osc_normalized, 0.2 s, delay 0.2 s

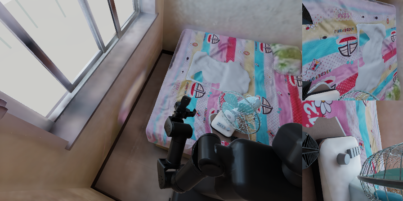R 330 -70 33, 50 78 -37, 84 -54 0, 0. L 367 330 278, 77 -24 -59, -27 -96 4, 94. Camera -152 385 1164, 47 20 -86, 32 -95 -4

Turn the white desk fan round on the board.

[-0.001, -0.002, -0.004, -0.003, 0.000, 0.003, 1.00, 0.000, 0.000, 0.000, 0.000, 0.000, 0.000, -1.00]
